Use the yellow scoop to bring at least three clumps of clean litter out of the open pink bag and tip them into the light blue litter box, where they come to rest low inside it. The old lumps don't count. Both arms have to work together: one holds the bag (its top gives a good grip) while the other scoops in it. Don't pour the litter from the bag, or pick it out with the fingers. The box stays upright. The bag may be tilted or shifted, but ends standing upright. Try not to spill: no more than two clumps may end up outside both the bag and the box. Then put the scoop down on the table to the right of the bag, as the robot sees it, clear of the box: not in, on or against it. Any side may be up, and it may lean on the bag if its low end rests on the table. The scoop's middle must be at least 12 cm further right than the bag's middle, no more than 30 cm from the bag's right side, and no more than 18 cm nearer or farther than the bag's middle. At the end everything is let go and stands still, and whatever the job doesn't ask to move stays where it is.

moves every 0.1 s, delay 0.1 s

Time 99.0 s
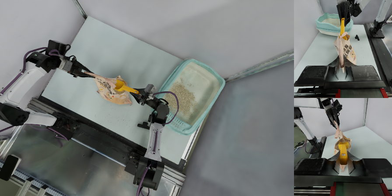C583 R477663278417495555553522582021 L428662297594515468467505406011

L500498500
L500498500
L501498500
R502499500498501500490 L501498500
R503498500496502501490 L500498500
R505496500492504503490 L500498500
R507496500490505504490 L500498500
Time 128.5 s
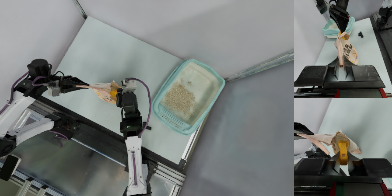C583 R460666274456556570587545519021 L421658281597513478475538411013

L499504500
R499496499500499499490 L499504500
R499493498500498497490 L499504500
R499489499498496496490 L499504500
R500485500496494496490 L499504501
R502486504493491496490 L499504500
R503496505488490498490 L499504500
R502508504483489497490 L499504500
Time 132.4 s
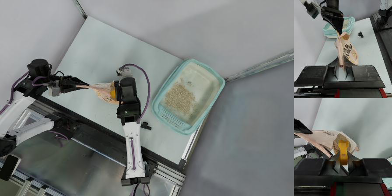C583 R460665278452570553588541525021 L421658281597513478475538411013

R501502500 L499504500
R502501500 L499504500
R502501500 L499505500498499502490
L499504500
L499504500
L499504500
L499504500
L499504500498499502490
L499504500498499502490
L499504500498499502490
R502501499501501500490 L499504500498499502490
R503502498503502500490 L499504501498499502490
R504503496506504502490 L499504500
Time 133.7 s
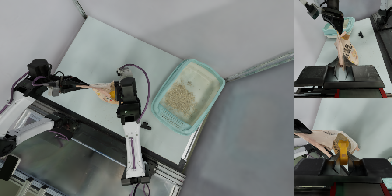C583 R459665277452570553588542524021 L421658281597513478475538411013

R505504495508505503490 L499504500
R505504496508507504490 L499504500498499502490
R503504496508508504490 L499504500498499502490
R502504496507510504490 L499505501498499502490
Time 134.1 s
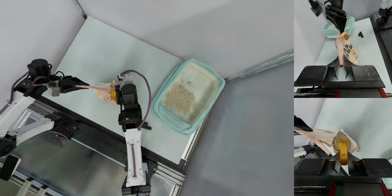C583 R460666275452564559587541526021 L421658281597513478475538411013

R502504496506511504490 L499504501498499502490
R502504497506512504490 L499504501498499502490
R502503497506512504490 L499504500498499502490
R500502498506512503490 L499504500498499502490
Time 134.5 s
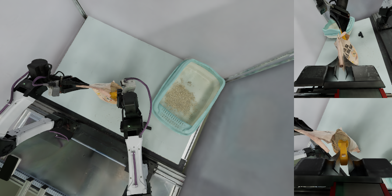C583 R461667272455557568588543522022 L421658281597513478475538411013

R499502499505512503490 L499504500498499502490
R498503500503512503490 L499504501498499502490
R498503500501512504490 L499504501498499502490
R497503500500511504490 L499504500498499502490
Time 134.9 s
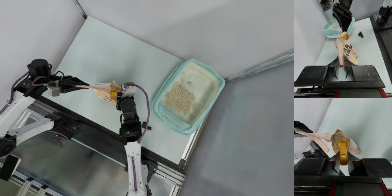C583 R461667271460553574589542518022 L421658281597513478475538411013

R497503500499511505490 L499504500498499502490
R496503499500511505490 L499504500498499502490
R496503499500511505490 L499504500498499502490
R495504499500511505490 L499504500498499502490
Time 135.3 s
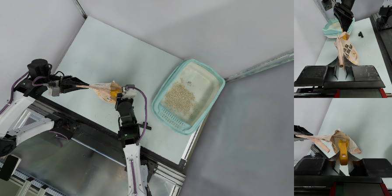C583 R460667270465552578589544511022 L421658281597513478475538411013

R495504499500510505490 L499504501498499502490
R495504499500510505490 L499504501498499502490
R496504500500510505490 L499504500498499502490
R495504501500510505490 L499504500498499502490
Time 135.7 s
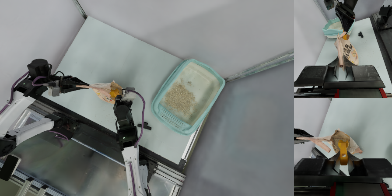C583 R459667269470550581589545504021 L421658281597513478475538411013

R495503501501509505490 L499504500498499502490
R495503502502508504490 L499504501498499502490
R495503503502506503490 L499504500498499502490
R496503504501505503490 L499504500498499502490
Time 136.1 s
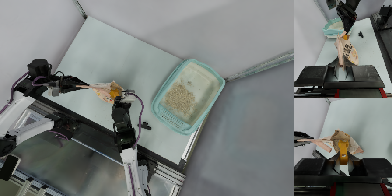C583 R459667269475549583588547499021 L421658281597513478475538411013

R497503504501504503490 L499504500498499502490
R498503504501503503490 L499504500498499502490
R498503504501503503490 L499504500498499502490
R498503504500502502490 L499504500498499502490
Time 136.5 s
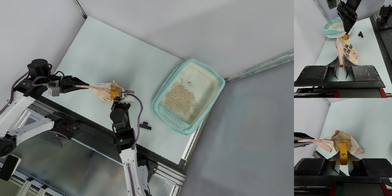C583 R458667269476548584588547498021 L421658281597513478475538411013

R498503504500502502490 L499504500498499502490
R499503504500502502490 L499504500498499502490
R499503504 L499504500498499502490
R499503504 L499504500498499502490
R499503504 L499504500498499502490
R499503504 L499504500498499502490
R499503503 L499504500498499502490
R499503504 L499504500498499502490
R500502504500501503490 L499504500498499502490
R502502504500501504490 L499504500498499502490
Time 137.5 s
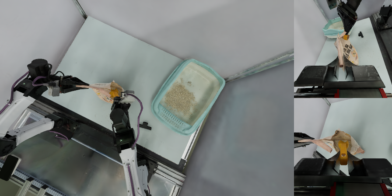C583 R458667269476548584588547498021 L421658281597513478475538411013

R505501504501499505490 L499504500498499502490
R506499503501497506490 L499504500498499502490
R509498503501496507490 L499504500498499502490
R512497502501496507490 L499504500498499502490
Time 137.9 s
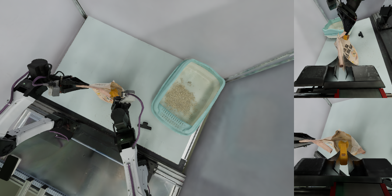C583 R458668269473547584587550500021 L421658281597513478475538411013

R513496501501496507490 L499504500498499502490
R513496499502496507490 L499504500498499502490
R512496498502497506490 L499504500498499502490
R511496497502498506490 L499504500498499502490
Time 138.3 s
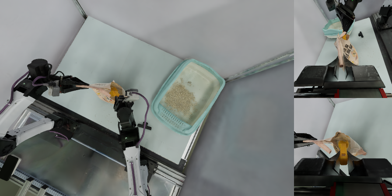C583 R459667270467543584583555505021 L421658281597513478475538411013

R510496497501499504490 L499504500498499502490
R510497496500500503490 L499504500498499502490
R509497496 L499504500498499502490
R508497496 L499504500498499502490
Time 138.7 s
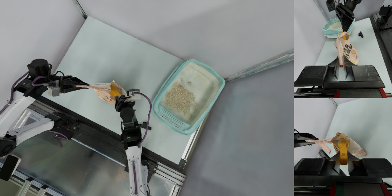C583 R460667271464541584582557507021 L421658281597513478475538411013

R508497496 L499504500498499502490
R508497496 L499504500498499502490
R507498496 L499504500498499502490
R504498497 L499504500498499502490
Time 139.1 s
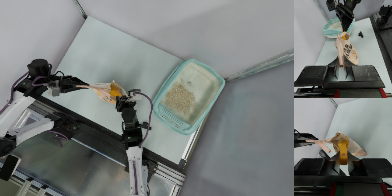C583 R461667270464541584581558507021 L421658281597513478475538411013

R502498498 L499505501497498502490
R502498499 L499505501497498502490
R502498499 L499504501497498502490
R501498499 L498505501497498503490
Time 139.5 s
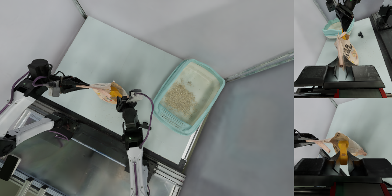C583 R462667270464541584581558507021 L421658281597513478474539412013

L498505501497498503490
L498504501497498503490
L499504501497498503490
R502499502500497500490 L498504500497498502490
R503500503499494501490 L498504501497498503490
R505501506497489501490 L498505501497498503490
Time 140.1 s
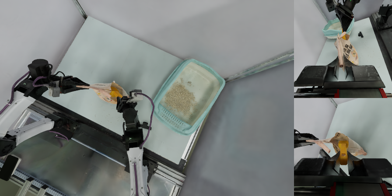C583 R462666270463541583580559507021 L421658280596513477474539412013

R506503509496484501490 L498504501497498503490
R500503511494481497490 L498504501497498502490
R493502511494478493490 L498504501497498502490
R485501509493478490490 L498504501497498502490
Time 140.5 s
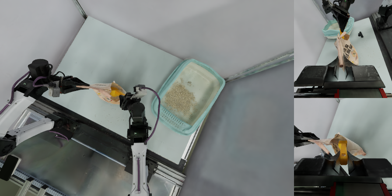C583 R465666272454544577578561512021 L421658280596513477474540412013

R481499508494477489490 L498504501497498502490
R480502508495478492490 L499504501497498502490
R479504509495478495490 L499504500497499502490
R479507508498481498490 L499504500497499502490
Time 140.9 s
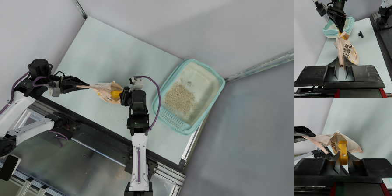C583 R465666275449556565582555517021 L421658281597513478474539412013

R479511507500484499490 L499504499497499502490
R479512504502489499490 L500504499498499502490
R478513502503492499490 L500504499498499502490
R479513502504496499490 L500504499498499502490
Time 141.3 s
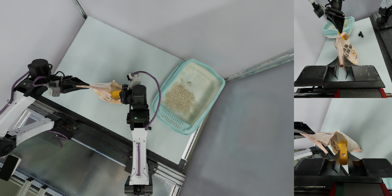C583 R464666276446558560582553523021 L421658281597513478474539411013

R479513500505499499490 L499503499498499502490
R478512500505502500490 L499503500498499502490
R479512500503504501490 L499504500498499502490
R484510501502506502490 L500503499498499502490
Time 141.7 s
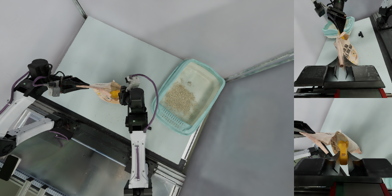C583 R462667275447555564583550525021 L421658281597513478474539411013

R488508501501508503490 L499503499497499502490
R488509501500508503490 L499503499497499502490
R488509501500508504490 L499504500497499502490
R488509502499507504490 L500504499497499502490
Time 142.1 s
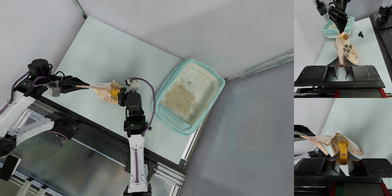C583 R462667275452552571584551519021 L421658281597513478474539411013

R488509503498506505490 L500503499497499502490
R487510504498506505490 L499503499497499502490
R487510504498505505490 L499504500498499502490
R486509504499504503490 L499504500497499502490
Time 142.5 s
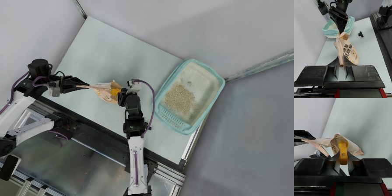C583 R462667276456550575583554513021 L421658281597513478474539411013

R486509505500503502490 L500503499497499502490
R487509505 L500503499497499502490
R488508504 L499503499497499502490
R489507504 L499504499497499502490
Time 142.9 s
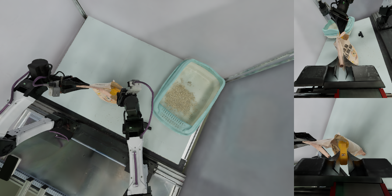C583 R461667276457550576582556509021 L421658281597513478474539411013

R489507504 L499503499498499502490
R491507504 L499503499498499502490
R492506504 L500503499498499502490
R494506504 L499504499497499502490
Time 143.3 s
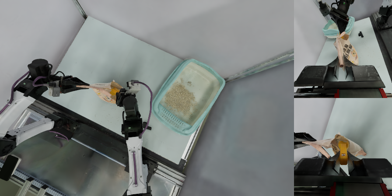C583 R460668276458549576582556509022 L421658281597513478474539411013

R495505504 L499503499497499502490
R497504503 L499503500498499502490
R498504503 L500503499498499502490
R498504503 L500503499497499502490
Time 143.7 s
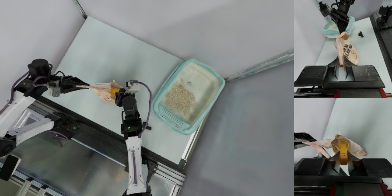C583 R459668276458549576582556509021 L421658281597514478474539411013

R498504503 L499504499497499502490
R498504503 L499503500498499502490
R498504502 L499504500497499502490
R498504502 L500504499497499502490
R498504502 L500503499498499502490
R498504502 L500503499498499502490
R498504502 L499503499498499502490
R498504502 L499504500498499502490
R498503502 L499503500498499502490
R498503502501499498490 L499503499498499502490
R498502501502500498490 L500503499498499502490
R499501500503500497490 L500503499498499502490
R500498500504499498490 L499504499497499502490
R502495499505498497490 L499503499497499502490
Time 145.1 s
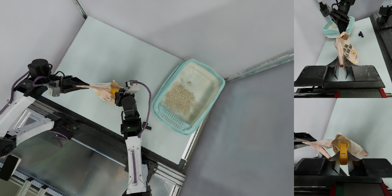C583 R458669276458548577582557510021 L421658281597514478475539411013

R505492499505497498490 L499503499498499502490
R507490498506495499490 L500503499
R507489498506494500490 L500503499
R507488498506493501490 L499503499498499502490
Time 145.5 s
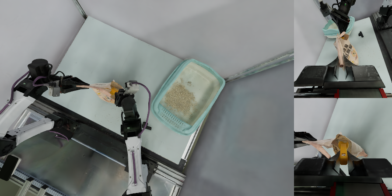C583 R458668276456546577582556513021 L421658281597514478475539411013

R507489498505495501490 L499503499497499502490
R507489498504496501490 L499503499498499502490
R506489498504497500490 L500503499498499502490
R506489498504497500490 L500504499498499502490
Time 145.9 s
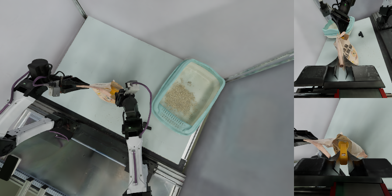C583 R458668276454545577581557515021 L421658281597514478475539411013

R506489498504497500490 L499503499497499502490
R506490498503498500490 L499503499498499502490
R504491498 L499503499498499502490
R500492498 L499503499
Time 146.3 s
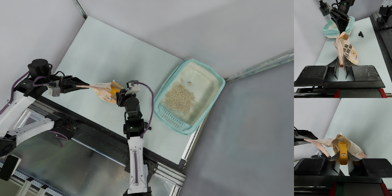C583 R460667276453544577581556517021 L421658281597514478475539411013

R498493498 L499503499497499502490
R497494499 L499503499
R497494499 L500503499
R497494500 L500503499
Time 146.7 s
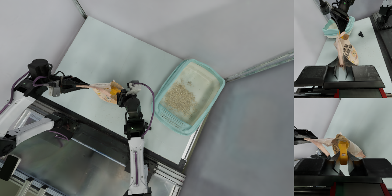C583 R461667276453544577581555518021 L421658281597514478475539411013

R497494500 L499503499
R497495500 L499503499498499502490
R497494501 L499503499498499502490
R497495501 L500503499
R497495501 L500503499
R498495501 L500503499497499502490
R498495501 L499503499497499502490
R498495501 L499503499498499502490
R498495502 L499503499
R499495502 L500503499497499502490
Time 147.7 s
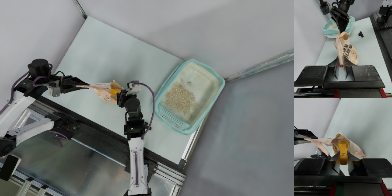C583 R461667275453544577581555517021 L421658281597514478475539411013

R500495502 L499503499
R500495502 L500503499
R500496502 L499503499498499502490
R500496502 L500503499
R500496502 L499503499
R500496502 L499503499
R500496502 L499503499497499502490
R501495501503497499490 L500503499497500502490
R502495500505494498490 L500503499
R503495498507489496490 L500503499
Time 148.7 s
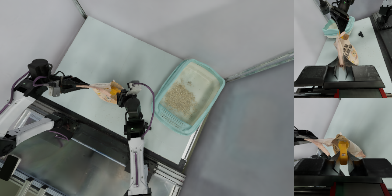C583 R461667276454544577581556517021 L421658281597514478474539411013

R504494496509485495490 L499503499
R505493496511482494490 L499503498
R504493495512479493490 L499503498
R503493494513478492490 L499503498
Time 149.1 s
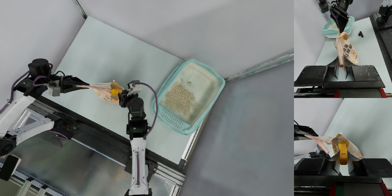C583 R463665275448541575581551528021 L421658281597514478474539411013

R503495494513477492490 L499503498
R503497493514476492490 L499503498
R504499492515474492490 L499503498
R504500492516473493490 L499503498
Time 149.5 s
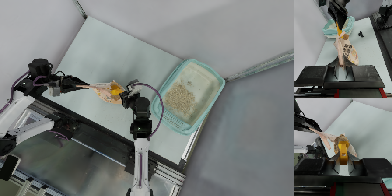C583 R466660274437534570577538550022 L421658281597514478474539411013

R504501492516473493490 L499503498
R503501492516473493490 L499503498
R503499492517474493490 L499503498
R504497492517475493490 L499503498
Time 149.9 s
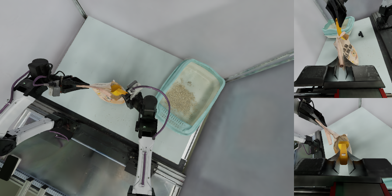C583 R468658274427529562568526568021 L421658281597514478474539411013

R505498492516476494490 L499503498
R505498492516477494490 L499503498
R506499492515478494490 L499503498
R505499491513480493490 L499503498
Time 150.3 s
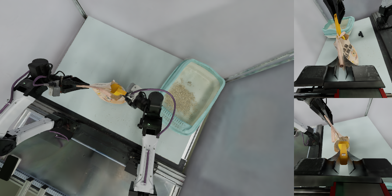C583 R469653273418525551554509583021 L421658281597514478474539411013

R505497491512483492490 L499503498
R505497491510485491490 L499503498
R505498489509487491490 L499503498
R506499488505489491490 L499503498
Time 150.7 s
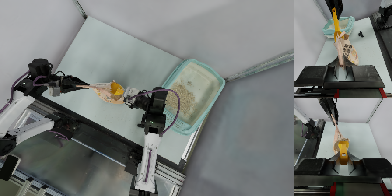C583 R470646271413527542540489591021 L421658281597514478474539411013

R507499486504491490490 L499503498
R510495483502495491490 L499503498
R513495479501498491490 L499503498
R518496475501502494490 L499503498
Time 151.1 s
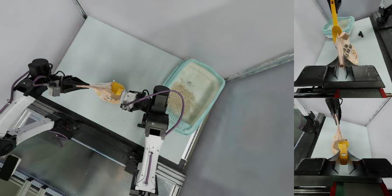C583 R472641269414531539534477591021 L421658281597514478474539411013

R521492471502504497490 L499503498
R524485465506506500490 L501504505495499502490
R525481462509507502490 L502504512491499502490
R521482467506506504490 L504505525486499503490
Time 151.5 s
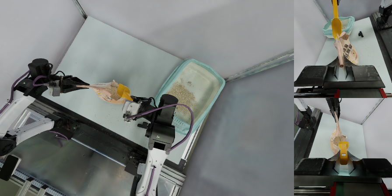C583 R480635262418533547538469587021 L421658282597514478474538411013

R515481476503505506490 L505507534482499504490
R507488494496507510490 L506508540479500504490
R501497506489510513490 L506508542478500504490
R498499515485514516490 L506508542477500504490
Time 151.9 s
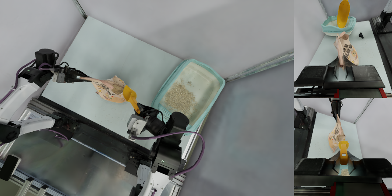C583 R486628255424530558547464581021 L424660293596514476474521406013

R499504519483517516490 L505505541478500504490
R499506523481519516490 L504506542477499504490
R499508524481520516490 L504508544476498504490
R500508522483518514490 L503511544476498503490
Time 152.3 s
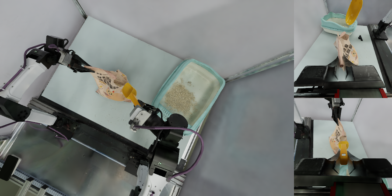C583 R486625260431528566563479575021 L427663307595514473473499404012

R501510520484516513490 L502514544475497504490
R501512515488511509490 L501517542476497503490
R500513511491506507490 L500518540476497503490
R499513509494503504490 L499517533479498503490
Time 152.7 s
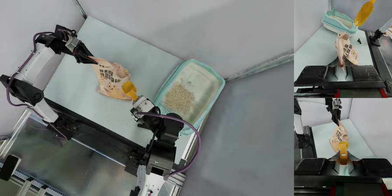C583 R487624263439530573575493566021 L429667320595512472475477406012

R498513508495500503490 L499516527482498502490
R498513507496499502490 L497510515488498501490
R497513506496499502490 L495505506493499500490
R497512506496499502490 L496503502495499500490
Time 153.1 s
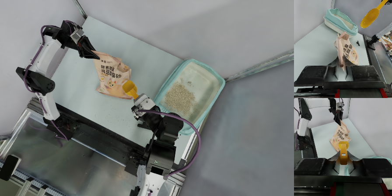C583 R487625264440530574577495564021 L430671328595510472477463410012

R498510504497499502490 L497503502495499500490
R499508502 L497502501496499500490
R500505500 L497502501496499500490
L497502501496499500490
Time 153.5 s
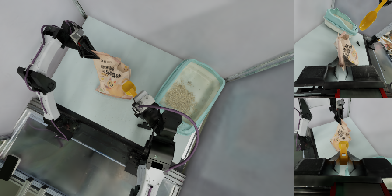C583 R487628265439531573576498564021 L430671328595510472477463410012

L497502501496499500490
R500498499 L497502501496499500490
R500498499 L497502501496499500490
L498502500496499500490
